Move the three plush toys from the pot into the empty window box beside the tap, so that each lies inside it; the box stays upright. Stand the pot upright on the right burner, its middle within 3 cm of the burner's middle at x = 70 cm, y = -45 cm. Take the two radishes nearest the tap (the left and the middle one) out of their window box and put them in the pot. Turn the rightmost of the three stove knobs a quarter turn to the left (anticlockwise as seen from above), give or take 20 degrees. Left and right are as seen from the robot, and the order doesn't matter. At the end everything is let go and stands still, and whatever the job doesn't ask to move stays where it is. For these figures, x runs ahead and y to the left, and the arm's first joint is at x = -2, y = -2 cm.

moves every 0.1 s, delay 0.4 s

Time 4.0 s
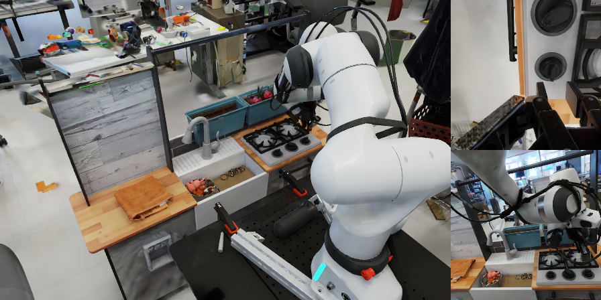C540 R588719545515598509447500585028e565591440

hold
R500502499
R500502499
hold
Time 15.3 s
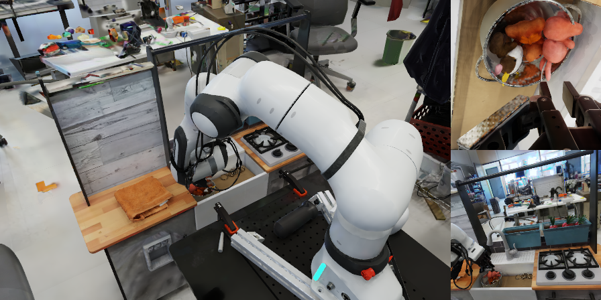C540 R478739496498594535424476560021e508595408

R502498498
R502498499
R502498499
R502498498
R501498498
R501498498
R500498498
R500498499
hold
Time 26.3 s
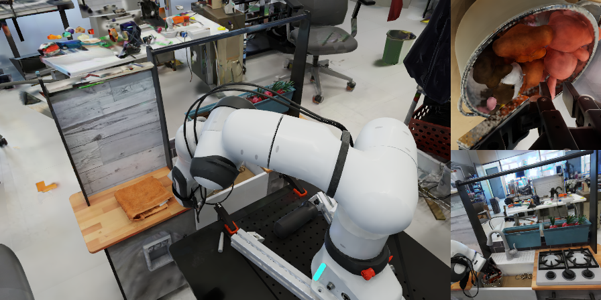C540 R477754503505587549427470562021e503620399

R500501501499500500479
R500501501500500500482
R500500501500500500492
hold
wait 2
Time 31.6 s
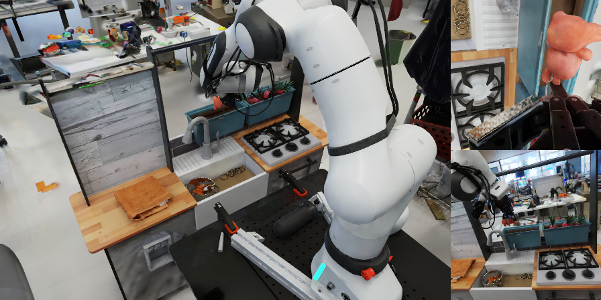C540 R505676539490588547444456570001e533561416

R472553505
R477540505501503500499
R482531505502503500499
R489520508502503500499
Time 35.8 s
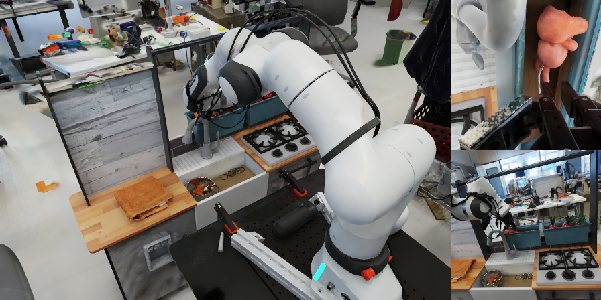C540 R487696547489588546446456571018e526584423

R525497447504458492500
R520501453506458493500
R512509460507458493540
R506516466507459494540
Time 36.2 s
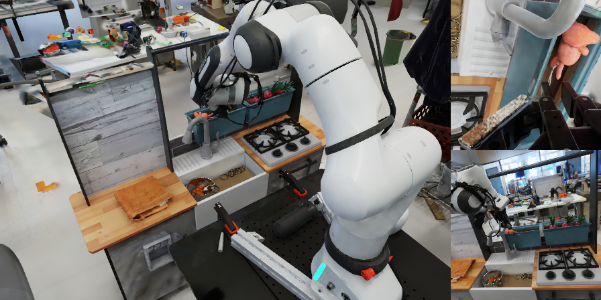C540 R492689534481589542426459553018e535568422

R499524473507459494540
R494530479507460495540
R487538485507460495538
R483545489506461496528
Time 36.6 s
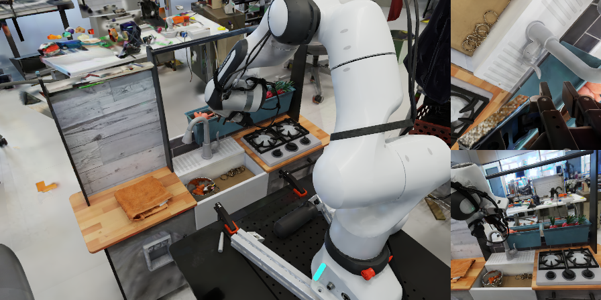C540 R497692518472591532407466516025e552560425

R480550492506461496519
R478552496505461496510
R477553500505461497500
R476553503505461497500
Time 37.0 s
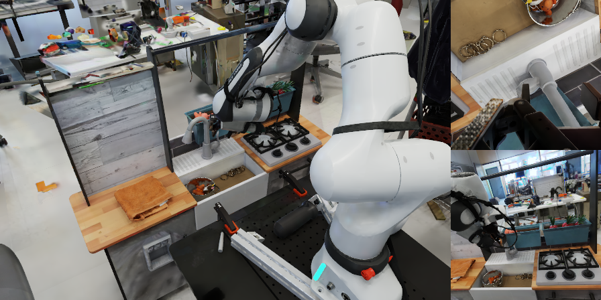C540 R495703504468593520408475470067e560564429

R476554504505462497500
R475555504506462497500
R474560505506465497500
R472565506505467497500
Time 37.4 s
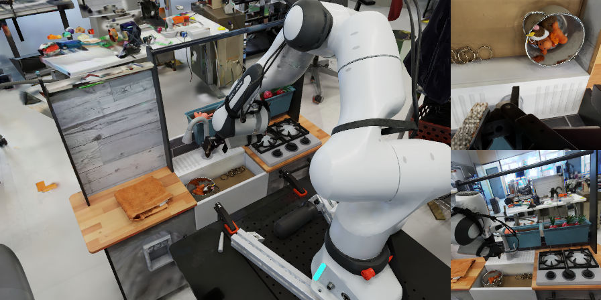C540 R489718494469595508427481434077e560574434

R474561512505477499500
R479555518505486500500
R487539524504494501500
R495524526504497501500
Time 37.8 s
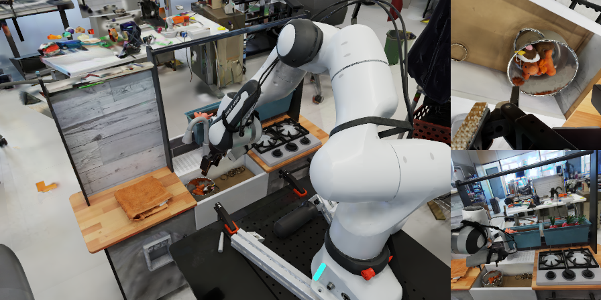C540 R484731488472596499453485413077e558584438

R499513527504499501500
R501506526504500501500
R501505523504500501500
R501505521503500501500
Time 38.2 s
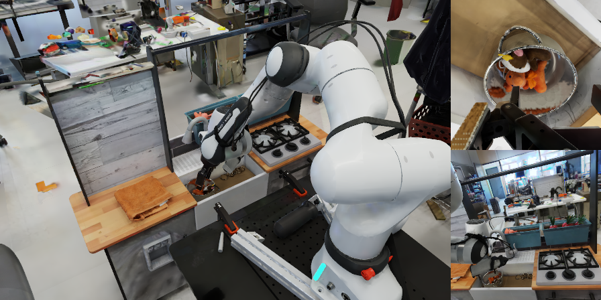C540 R478744485474596495467486407077e553597439

R501505518503501501500
R500505514
R500503508
R499501504
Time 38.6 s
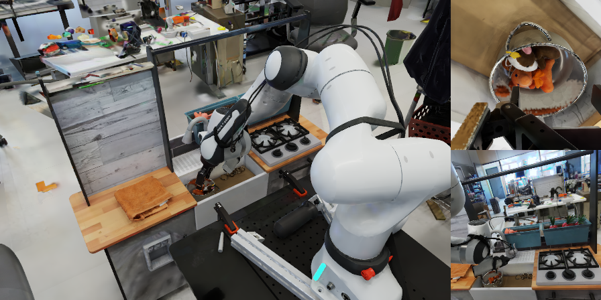C540 R478746488474596496468487406077e553600439

R498499501
R498498500
R498497500
R499498499
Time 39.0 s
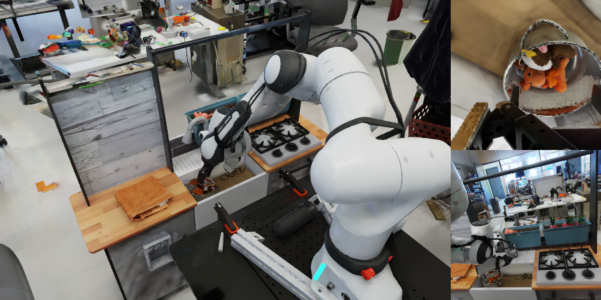C540 R479747492473596497468488406077e553602439

R499498499
R500498499
R500498499
R501499499
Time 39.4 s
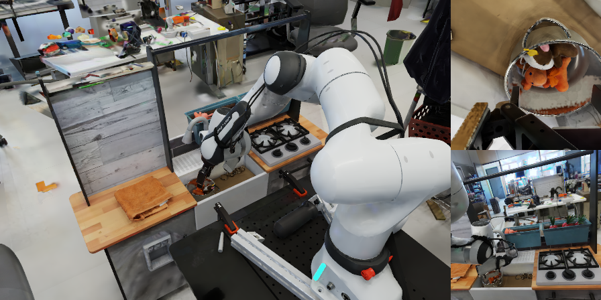C540 R478747492473596498468489406077e552602439

R501499498
R501499498
R501499498
R502499498
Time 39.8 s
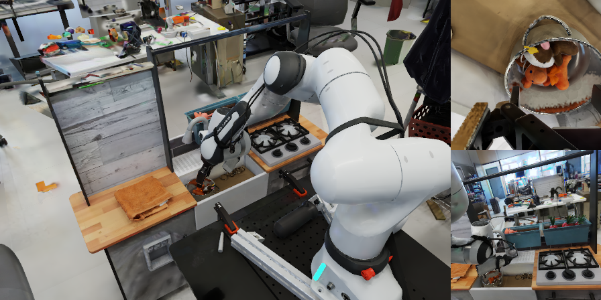C540 R478747492473596498468489406077e552602439

R502499499
R502499499
R501498499
R501498500
R501498500
R501498500
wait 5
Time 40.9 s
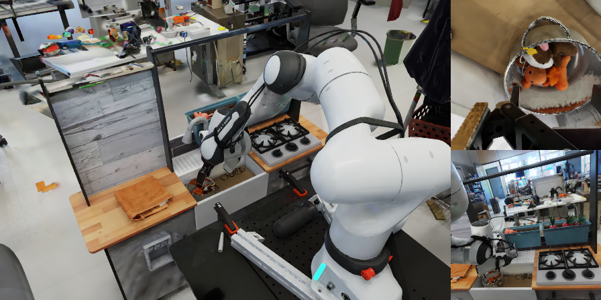C540 R478747492473596498467489406077e552602439

hold
R498509500502499499500
R496519499503499499500
R493527499504499499500
R489534500503500500500
R486536502
R486536506
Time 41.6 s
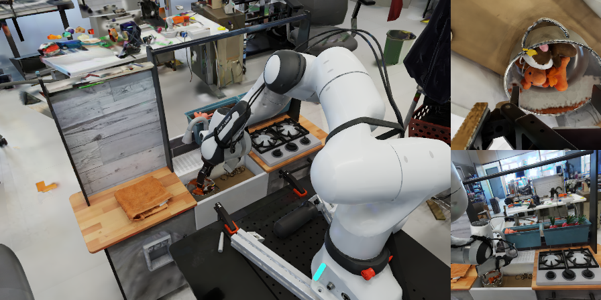C540 R479748492473596499468490406077e552603439

R487531509
R489527509
R492523506
R493519504
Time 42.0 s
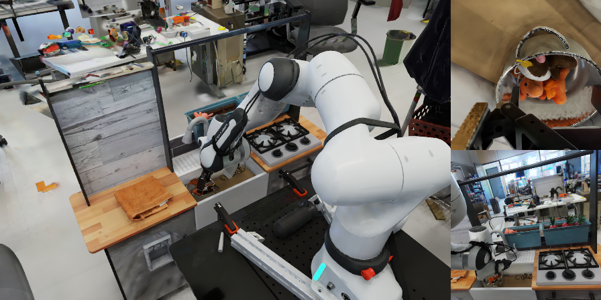C540 R478753489475597499469491405077e549606438

R494514505
R495512504
R495511504501500500460
R495511504501500500460
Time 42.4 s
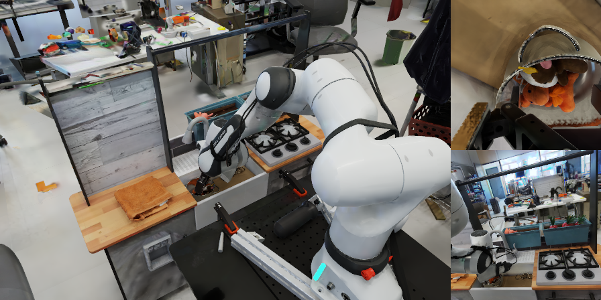C540 R476758490474597500468492406077e548611438

R496510504501500500460
R497507504501500500460
R499504503501500500460
R501502502500500500460
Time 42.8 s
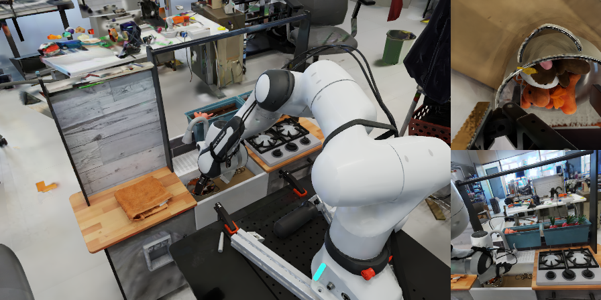C540 R475759491474596501468492406064e547613438

R502502501500500500460
R502502501500500500460
R502502501
R502502501
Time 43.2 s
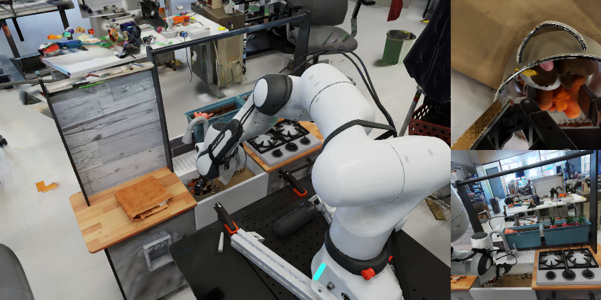C540 R474761491473596501468493405048e546615437

R502502501
R502502501
R502502501
R502502501
R500492501
R499482502
R499464500
R499447498
R503427498500502499490
R509413496501503499490
R524407501503508499490
R539405510506512498460
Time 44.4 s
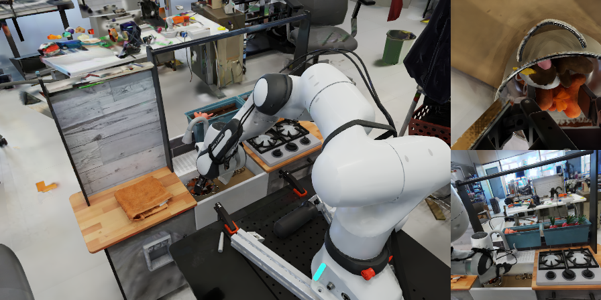C540 R474759492473596502468493405048e546613437

R551406519508517498460
R558407524510519498460
R560410522510520498460
R561415516509520497460
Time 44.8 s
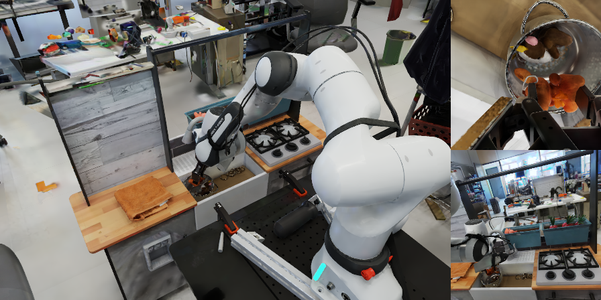C540 R474742494474596505465495407045e547598437

R558419512509520497490
R555422511509521498490
R550427519509521498490
R546433528509522498490
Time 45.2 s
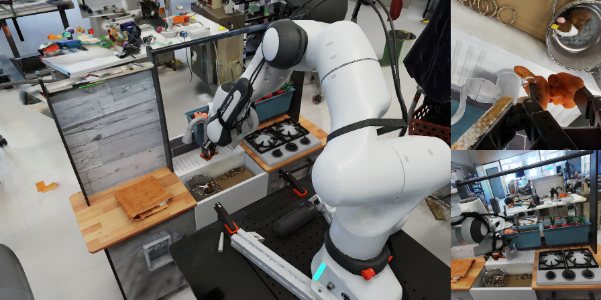C540 R489715509478595522446507416044e549575432

R534447542509521499490
R524461553508520499490
R511481564506518499490
R501496573505517498490
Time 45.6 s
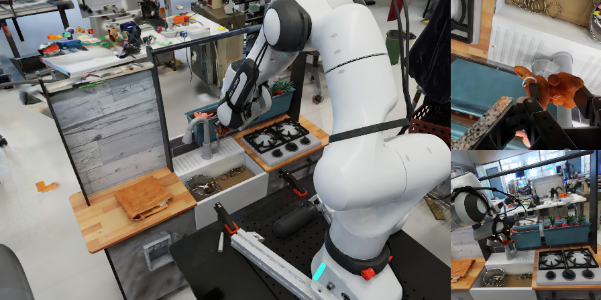C540 R503694522486592537431518430044e548562425

R495512578505515498490
R492524580505514498490
R495542563504511498490
R498554548503508499490
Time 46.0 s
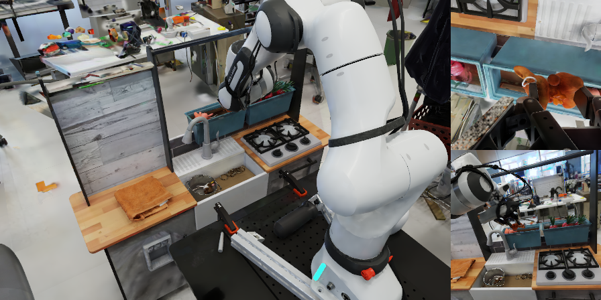C540 R507681540494588548419524446044e543563423

R503561529501505499490
R507561517500504499490
R510548510499503499490
R512535507499503500490
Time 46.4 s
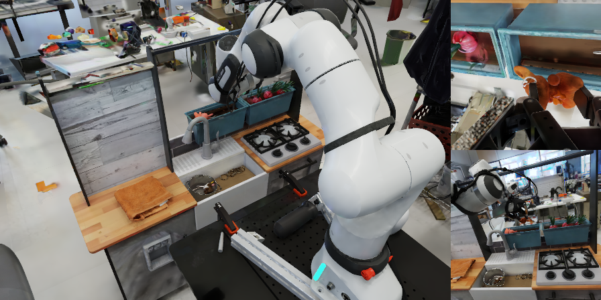C540 R503685557500585552414527456043e538577428

R513520506499503500490
R514510505499503500490
R515509502498503500490
R516509500498503500490
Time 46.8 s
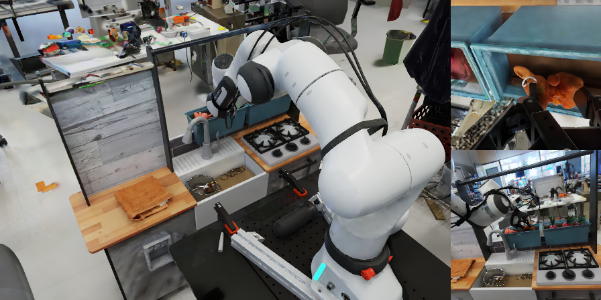C540 R501701561501584553414528457043e535594432

R517509500498503500519
R518508499497503500519
R516508499497503500519
R512506498498502500512
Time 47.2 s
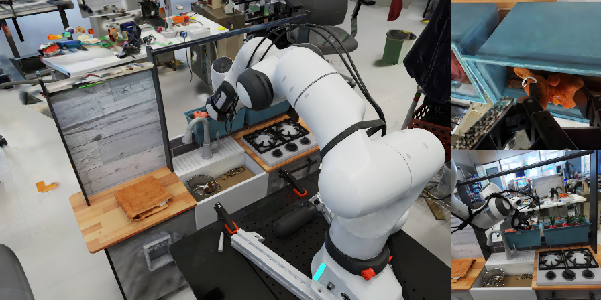C540 R500703563501584555414529458043e536598433

R503503498
R497500497
R495498497
R496498498
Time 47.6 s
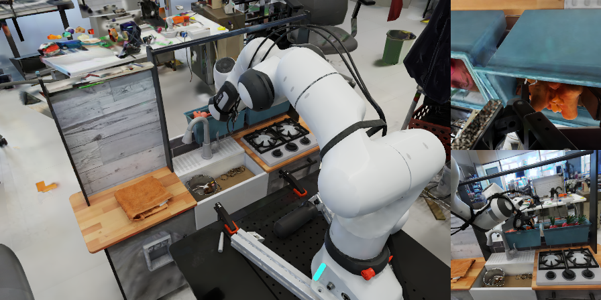C540 R505705563503584553413529460062e536598433

R499497499
R500497500
R501497500
R501497500
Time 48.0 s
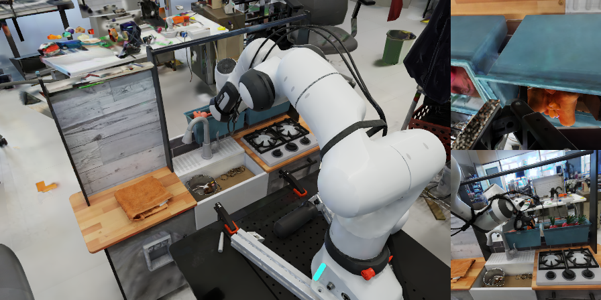C540 R504706563503585553413528459062e537599433

R501498499
R501499499
hold
R501500498
R501500498
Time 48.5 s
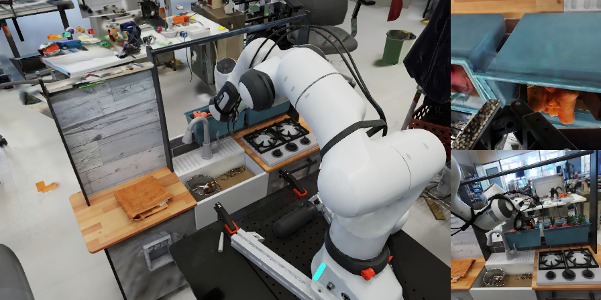C540 R504705563502585553413528459062e537598433

R501500498
hold
hold
hold
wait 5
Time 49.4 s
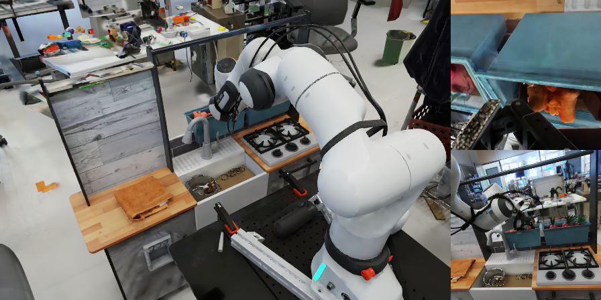C540 R504705563503585553413528460062e537598433

hold
R499488497
R499477494
R500462480499501501500
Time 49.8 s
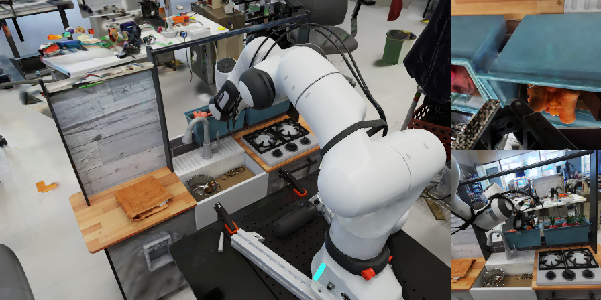C540 R504705563503585553413528460062e537597433

R502452467497503501500
R506460443493507503500
R511471422490512505500
R513489407487516506500
R513501399485518507500
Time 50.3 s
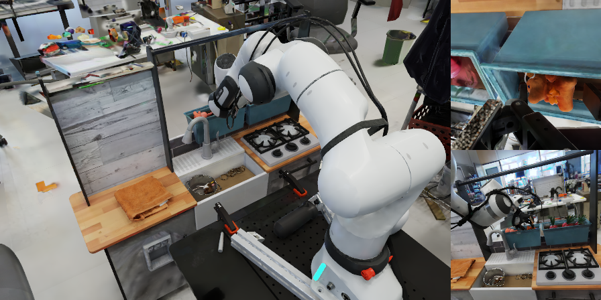C540 R504699561502585552412527460062e536591432

R505518404484520508489
R496530412484522508489
R483545428484522509492
R473555443484522509500
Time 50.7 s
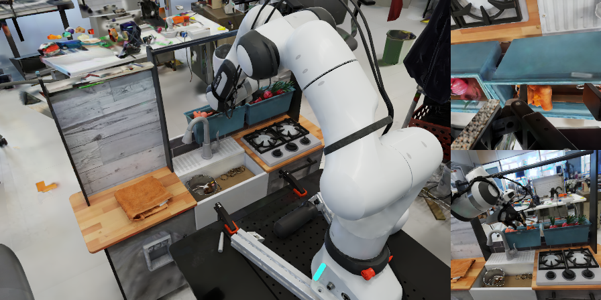C540 R504693538503591541407518468062e535572424

R467562458485521508500
R464568469486521508500
R462573476487521508500
R460578481487521508500
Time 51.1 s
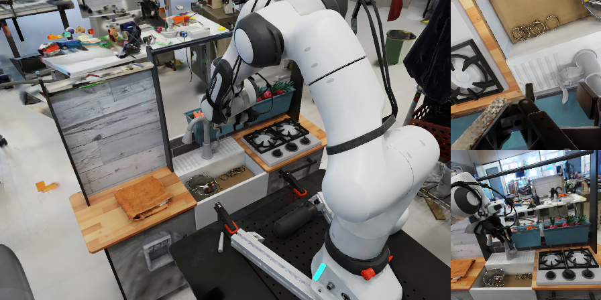C540 R502702514503597525402508483051e533565419

R463579488489519508500
R466580494491518507500
R476571505494514505500
R484562512497510504500
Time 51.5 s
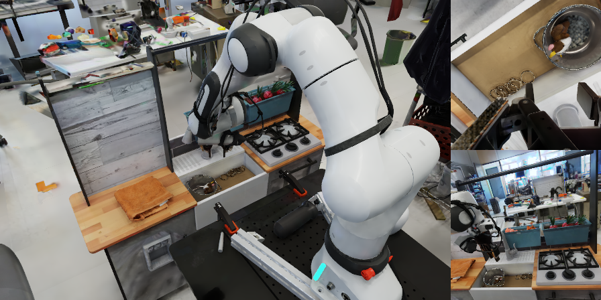C540 R492720496500600508400500500051e529572421

R491542518499507503500
R494526520500505502500
R496514520501505502500
R497508519501504502500
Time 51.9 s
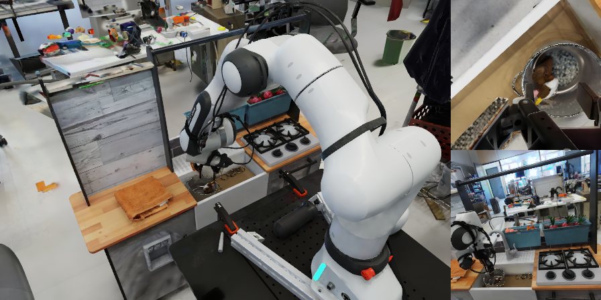C540 R483739488496600498401496513051e526587425

R498507516501504502500
R499508514500504501500
R499508513501503501500
R498506512
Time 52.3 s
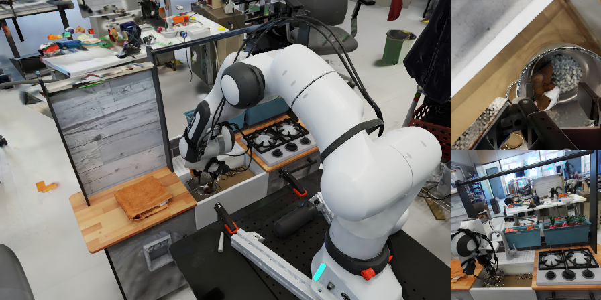C540 R482746489495600497401495515051e526595426

R497503509
R497500505
R498498502
R499497500
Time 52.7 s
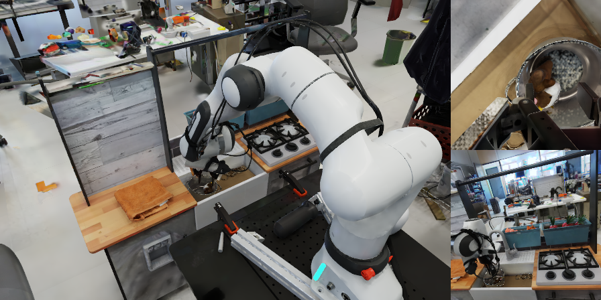C540 R482748491494600497402495518051e526596427

R500497499
R501498498
R501498498
R501498498
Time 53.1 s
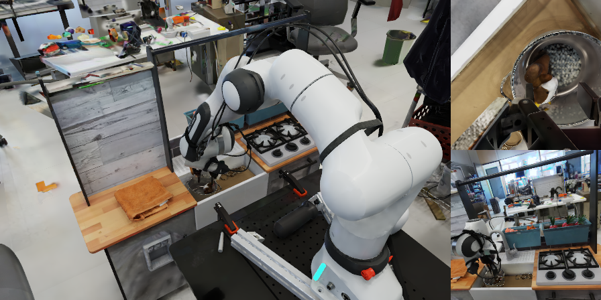C540 R481749493493600498402493519051e526599427

R501498498
R501498498
R502498498
R502498499
R503498499
R503498499
R503498499
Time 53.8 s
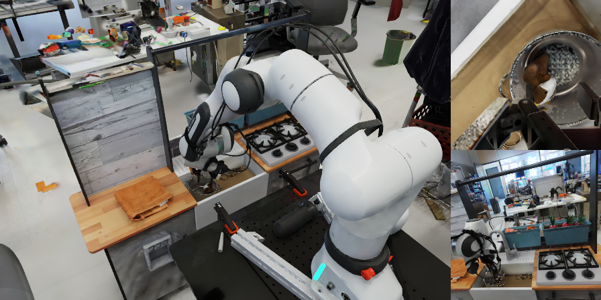C540 R481748493493600498402493518051e526599427

R502498499
R501498500
hold
hold
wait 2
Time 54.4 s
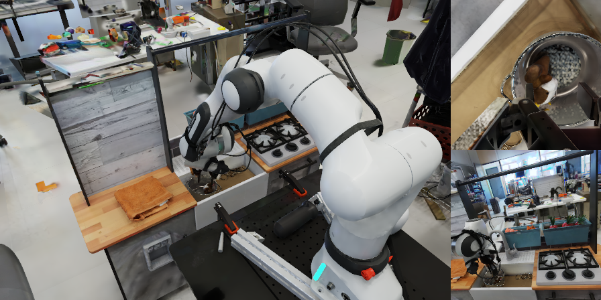C540 R481748492493600498402494519051e526598427

hold
R499507500500504504509
R499514499500508507509
R497523499500509508507
R495532499500508509500
R493534501500506507500
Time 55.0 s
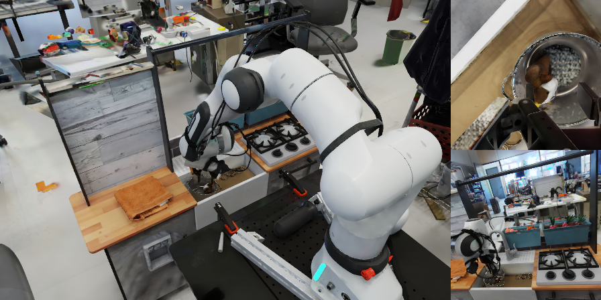C540 R481748492493600498402494519052e526598427

R491534503500504506500
R489529506501502505500
R488525507501501504500
R489519508501501504500
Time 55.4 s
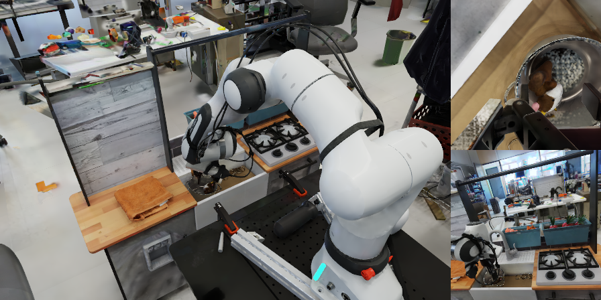C540 R483753490489599498404490527060e528600428

R491514509501501504500
R492511508501501503500
R493510507501501503500
R493509507500501503460
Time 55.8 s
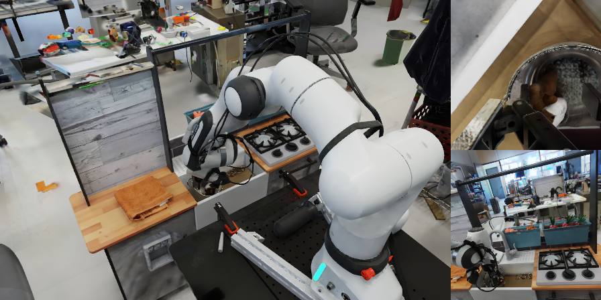C540 R482758490488599498405489528060e528605429

R494509506500501503460
R495509505500501503460
R497507504500501502460
R498503504500500502463
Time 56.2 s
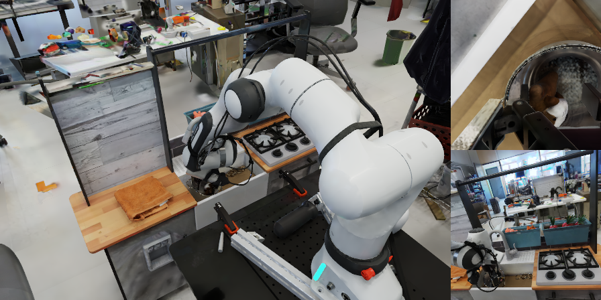C540 R481759490487599499405488527059e528607429

R498500503501499501473
R498498502501499500478
R499498500501498500478
R499499500501498500478
